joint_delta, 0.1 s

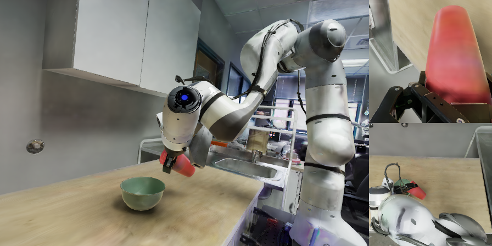R joints -3 9 50 -129 -62 104 62, 472 204 156, 47 -65 -60, -12 63 -77, 77. Camera 107 754 331, 52 -85 -5, -85 -52 12

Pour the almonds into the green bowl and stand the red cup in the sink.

R500515500515505493492460
